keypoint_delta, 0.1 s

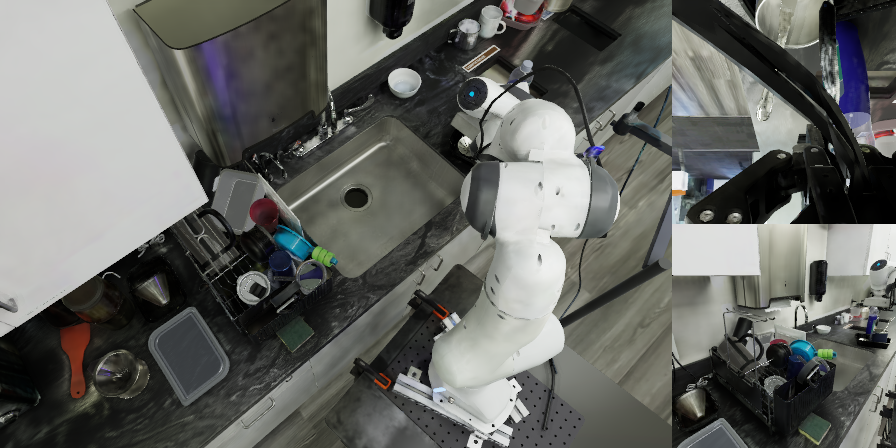R 475 990 861, 54 70 47, -66 -1 76, 12. Camera 1251, 0 89 45, 100 1 0

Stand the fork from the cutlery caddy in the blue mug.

R505505505498493513514493495
